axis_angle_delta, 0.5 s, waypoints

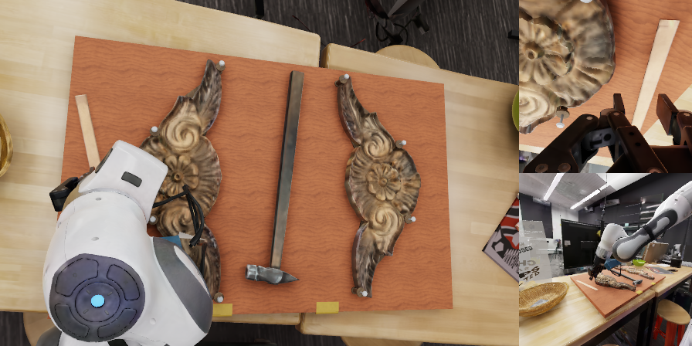R 536 272 94, 41 9 -91, -22 97 -1, 38. Camera 449 193 732, 12 -24 -96, -5 -97 24

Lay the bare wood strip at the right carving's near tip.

position: 1.0 2.7 -2.2; rotation: 0.14 -0.09 -0.99 1.9; gripper: 3.8
